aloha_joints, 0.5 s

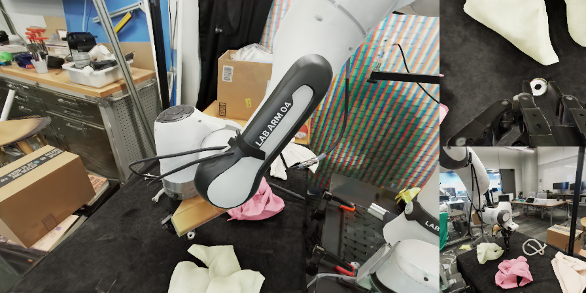R joints 23 31 5 -116 -5 146 57, 517 284 32, -2 -1 -100, 42 91 -1, 20. Camera 292 545 540, 40 -72 -56, -86 -51 4
[0.410, 0.544, 0.084, -2.026, -0.079, 2.551, 0.993, 0.24]

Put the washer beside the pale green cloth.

[0.432, 0.589, 0.077, -2.001, -0.085, 2.586, 1.015, 0.24]
